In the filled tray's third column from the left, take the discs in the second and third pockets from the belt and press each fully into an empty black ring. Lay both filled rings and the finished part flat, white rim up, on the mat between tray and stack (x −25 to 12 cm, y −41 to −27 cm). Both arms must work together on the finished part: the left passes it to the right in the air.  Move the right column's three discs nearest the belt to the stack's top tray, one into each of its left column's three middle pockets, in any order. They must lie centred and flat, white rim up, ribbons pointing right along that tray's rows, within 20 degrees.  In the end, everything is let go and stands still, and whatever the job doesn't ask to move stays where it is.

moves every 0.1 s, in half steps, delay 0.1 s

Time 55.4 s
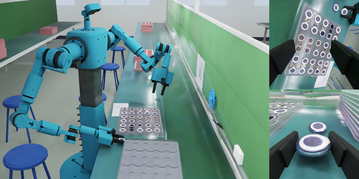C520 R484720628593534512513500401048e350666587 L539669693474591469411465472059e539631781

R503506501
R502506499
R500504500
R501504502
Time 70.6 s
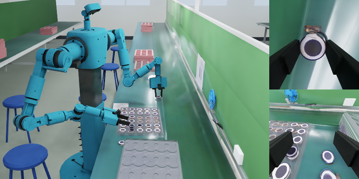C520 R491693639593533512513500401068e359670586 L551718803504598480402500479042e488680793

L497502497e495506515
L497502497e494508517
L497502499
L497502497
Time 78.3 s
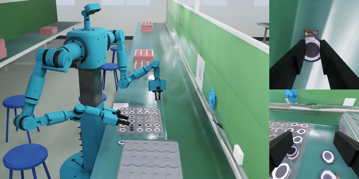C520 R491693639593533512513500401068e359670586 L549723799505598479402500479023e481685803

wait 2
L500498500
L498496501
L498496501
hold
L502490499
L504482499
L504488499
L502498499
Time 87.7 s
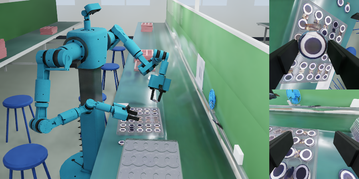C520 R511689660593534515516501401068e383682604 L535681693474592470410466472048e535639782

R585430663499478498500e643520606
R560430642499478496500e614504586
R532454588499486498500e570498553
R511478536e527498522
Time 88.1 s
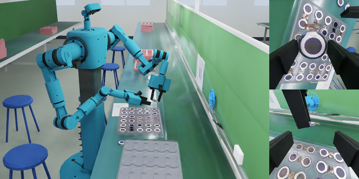C520 R524678686590533527528500404068e405686620 L535681693474592470410466472048e535639782

R502494506
hold
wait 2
R527508509e519498510
R574524522e553490523
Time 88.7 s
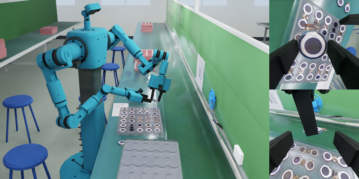C520 R526677689590534528530500405068e409685623 L535681693474592470410466472048e535639782

R579524524e558488524
R540508511e532492512
R509500501
hold
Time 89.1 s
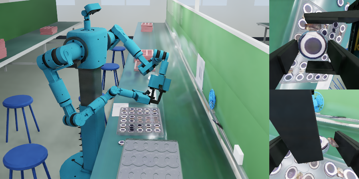C520 R537681693590534528530499405068e416684626 L535681693474592470410466472048e535639782

hold
hold
R500500500500500500475
R500500500500500500475
R500500500500500500487
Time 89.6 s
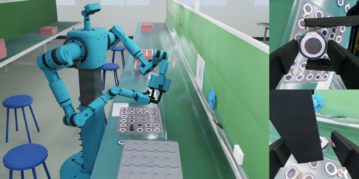C520 R537681693590534528530499405053e416684626 L535681693474592470410466472048e535639782

R500500500500500500495
R500500500500500500495
R498500501500500500495
R500500500500500500505
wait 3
L500500500500500500514
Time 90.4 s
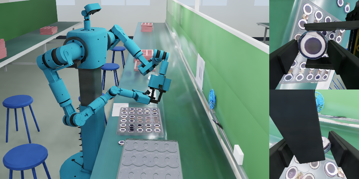C520 R537681693590534528530499405048e416684626 L535681692474592469410465472048e535639782

L500500500500500500510
hold
hold
hold
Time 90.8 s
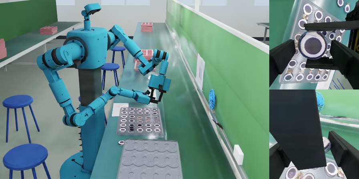C520 R537681693590534528530499405048e416684626 L535681692474592469410465472058e535638782

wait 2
L515456505
L529416511
L530420540
L522438571
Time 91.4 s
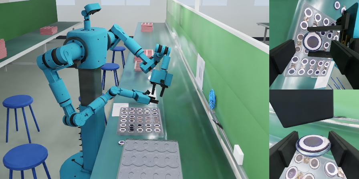C520 R537681693590534528530499405048e416684626 L538670695474592470410466472058e538633783

L519446580
L519446580
L519446580
L519446580
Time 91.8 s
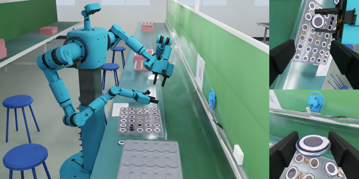C520 R537681693590534528530499405048e416684626 L542658713474592470411465472058e544629794

L517446581
L517446583
L513470546
L505492509
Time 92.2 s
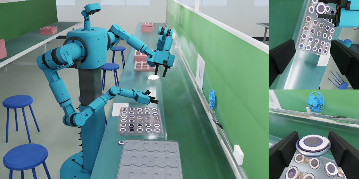C520 R537681693590534528530499405048e416684625 L545647729474592470411465472058e548625806

hold
hold
R481464483
R460430466
R456418461
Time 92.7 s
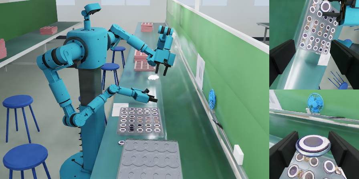C520 R533673690590534528530500405048e416684624 L546647730474592470411466471058e548624807

R456418461
R475452479543516512500
R494488496584532525500
R499500503550520516500
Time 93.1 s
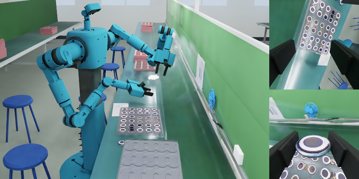C520 R528662683590534528520523405048e415684624 L546647730474592470411466471058e548624807

R499502503510504505500
hold
hold
hold
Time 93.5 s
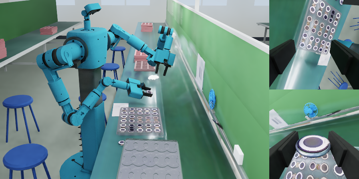C520 R527663684590534528514537408048e411686631 L546647730474592470411466471058e548624807

R499504496500502500500e495500498
R495522481496506501500e488502483
R491544463491510503500e480502463
R483562447486514503500e471502444
R473574431484516502500e461498429
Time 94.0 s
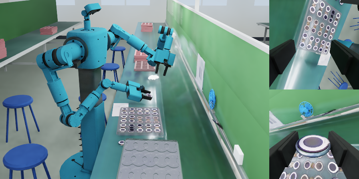C520 R526669678591536521508533406048e408686625 L546647730474592470411466471058e548624807

R463584422482518502500e454494419
R455588416479518501500e449488412
R443586414478514497500e442480404
R431584415480510497500e437472402
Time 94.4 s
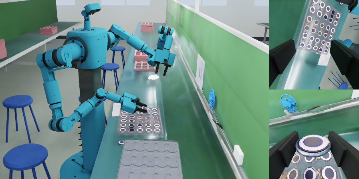C520 R518686662593537503495521402048e398684608 L546647730474592470411466471058e548624807

R419582419480506497500e435464402
R412574421479502495500e434456405
R403570431483498495500e436450411
R398564441487494498500e440444417
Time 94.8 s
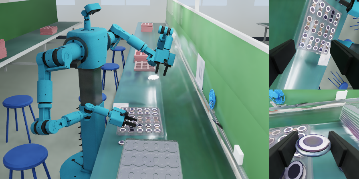C520 R500702645594533494492507401048e385676588 L546647730474592470411466471058e548624807

R396558448487490500500e445442424
R401550457492488501500e449444436
R409542465494488502500e457448447
R421534471497490503500e469456460
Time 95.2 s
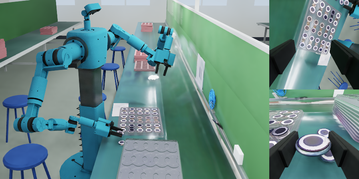C520 R479713635595531499499501400048e374665573 L546647730474592470411466471058e548624807

R441524479497492503500e477468472
R465514487e486480484
R488506496e496494495
hold
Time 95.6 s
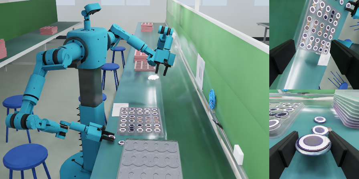C520 R468717632594533504504499400048e369658568 L546647730474592470411466471058e548624807

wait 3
R500502500
R498504501
R500504500
R500504500
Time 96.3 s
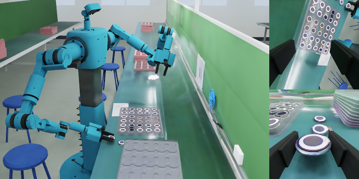C520 R468718632594533503504499400048e369658568 L546647730474592470411466471058e548624807

R501504502
R501506502
R502506499
R500504500
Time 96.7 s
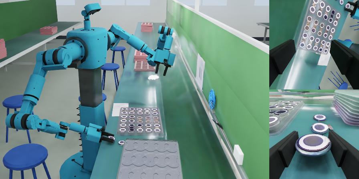C520 R468719632594533503504499400048e369659568 L546647730474592470411466471058e548624807

R501504502
R501506502
R500506500
R500504500
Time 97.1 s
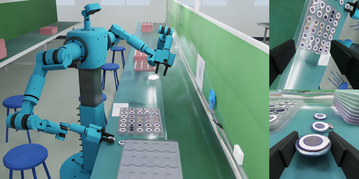C520 R468720632594533503504499400048e369659569 L546647730474592470411466471058e548624807

R502504499
R503504501
R501504502
R500506500
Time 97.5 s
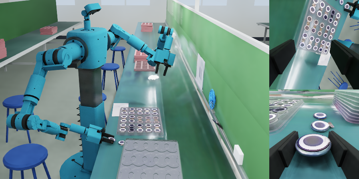C520 R468721632594533503504499400048e370659569 L546647730474592470411466471058e548624807

R500506500
R501504502
R501504502
R500504500
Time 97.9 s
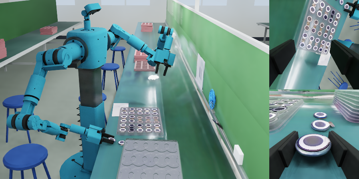C520 R468721632594533503504499400048e370660569 L546647730474592470411466471058e548624807

R500500500
hold
R500500500
R499498498
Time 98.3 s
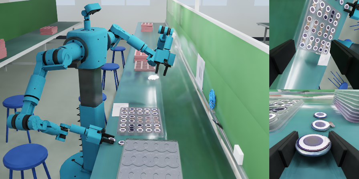C520 R468721632594533503504499400048e370660569 L546647730474592470411466471058e548624807

R499496498
hold
hold
hold
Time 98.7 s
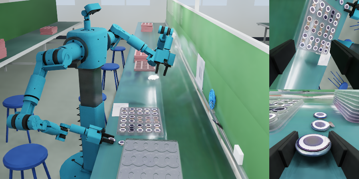C520 R468721632594533503504499400048e370660569 L546647730474592470411466471058e548624807

R500500500500500500521
R500500500500500500521
R500500500500500500510
hold
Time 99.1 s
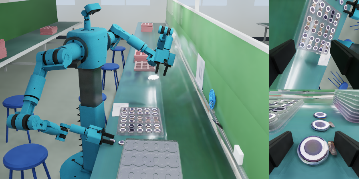C520 R468721632594533503504499400069e370659569 L546647730474592470411466471058e548624807

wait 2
R500456500
R500410500
R499444496
R499488498
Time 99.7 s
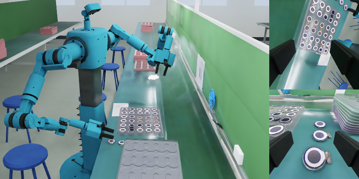C520 R468711632594533504504499400069e368657567 L546647730474592470411466471058e548624807

hold
hold
R504500499e503502501
R517500494504506501500e512508504
R533498490506512500500e525518510
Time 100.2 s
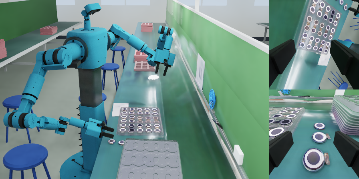C520 R469710631594533503503500400069e368656566 L546647730474592470411466471058e548624807

R547498489508516499500e537524514
R560498484511518500500e549528516
R569496485511520502500e560530519
R574496488514524503500e573532525
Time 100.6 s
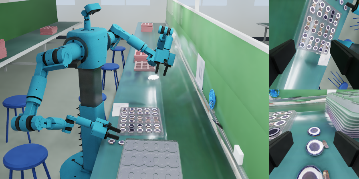C520 R480710627594534492490507401069e377661569 L546647730474592470411466471058e548624807

R579498495517524505500e582530528
R582498502515522507500e592526530
R579496512514520510500e601520533
R573494520515520512500e607514536
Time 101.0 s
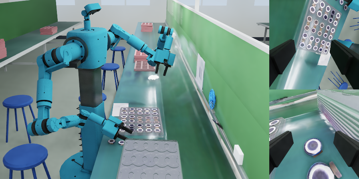C520 R496711626589541479470517406069e395667575 L546647730474592470411466471058e548624807

R569492530514516514500e610506539
R561490539512512517500e610496539
R555484546508510516500e611488543
R546480551504506518500e610480545
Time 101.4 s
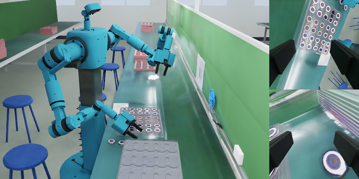C520 R509710631579554473456521412069e418667583 L546647730474592470411466471058e548624807

R537476555502504518500e606472545
R528474554500502517500e597468544
R518474551500498517500e585464541
R512474545498498518500e575462537
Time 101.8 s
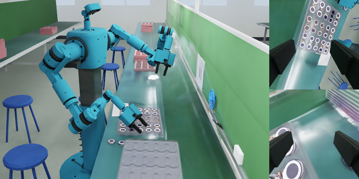C520 R516707642570566471451515414069e439662593 L546647730474592470411466471058e548624807

R508472540495498515500e567464537
R504474535493496511500e555468533
R501478527495496508500e542472527
R501484519496496506500e528480519
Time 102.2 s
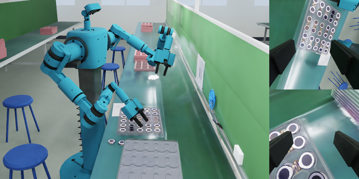C520 R516702650562572470451506413069e452655600 L546647730474592470411466471058e548624807

R500490511e517488511
R501496504e506494506
hold
hold
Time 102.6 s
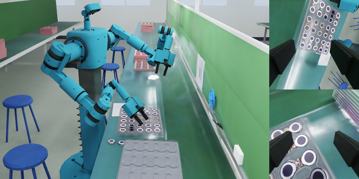C520 R516700652561573470452503412069e456652602 L546647730474592470411466471058e548624807

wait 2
R504502499503504503500e502500506
R516508492509518507500e503500509
R529514485519532510500e505502515
R534522483531544514500e504504516
R533530486542554521500e502506518
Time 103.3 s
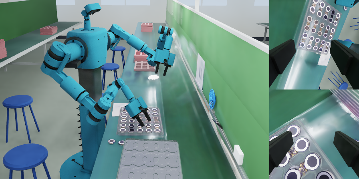C520 R521703649551580468437509423069e457652604 L546647730474592470411466471058e548624807

R525534497550560526500e503508525
R513536512556564531500e503510526
R505532530558562532500e503510525
R499528543556556531500e501510525
